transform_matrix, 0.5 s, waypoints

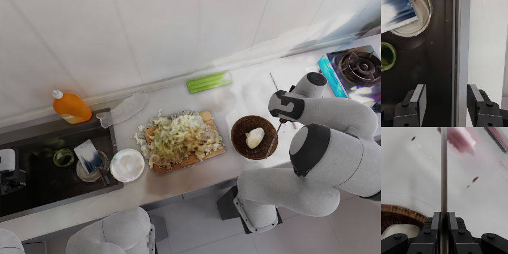R 279 -515 331, -3 1 -100, -70 -71 1, 6. L 270 560 520, 0 0 -100, -100 0 0, 36. Camera -44 32 1372, 36 -11 -93, -28 -96 0
right matrix: 0.710 -0.704 -0.029 0.279 -0.704 -0.710 0.013 -0.515 -0.030 0.011 -0.999 0.331; gripper: 0.006
left matrix: -0.001 -1.000 -0.004 0.270 -1.000 0.001 0.004 0.560 -0.004 0.004 -1.000 0.520; gripper: 0.036

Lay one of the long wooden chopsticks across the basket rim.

right matrix: 0.554 -0.832 -0.009 0.286 -0.832 -0.554 0.004 -0.440 -0.008 0.006 -1.000 0.319; gripper: 0.000
left matrix: -0.003 -1.000 -0.002 0.270 -1.000 0.003 -0.002 0.560 0.002 0.002 -1.000 0.521
